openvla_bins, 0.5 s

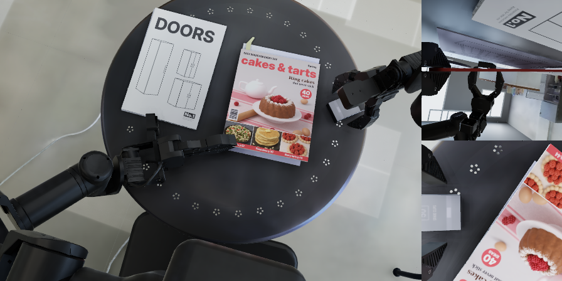R 342 -84 1068, -19 27 94, -38 -91 18, 85. L 49 3 1011, 98 -17 10, 4 -36 -93, 5. Camera 1048, 0 -19 -98

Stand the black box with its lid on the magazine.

128 128 128 128 128 128 108 129 128 131 122 118 132 76
